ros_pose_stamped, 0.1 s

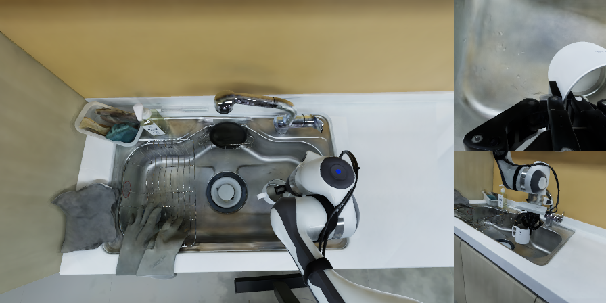R 644 76 -8, 0 0 -100, -22 98 0, 6. Camera 582 301 736, 28 -2 -96, -5 -100 0
pose: {position: {x: 0.6444, y: 0.0765, z: -0.0080}, orientation: {x: 0.112, y: -0.994, z: -0.001, w: 0.000}}
gripper: {position: 0.0065}

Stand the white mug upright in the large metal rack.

pose: {position: {x: 0.6337, y: 0.1314, z: 0.0264}, orientation: {x: 0.022, y: -1.000, z: 0.000, w: 0.001}}
gripper: {position: 0.0004}
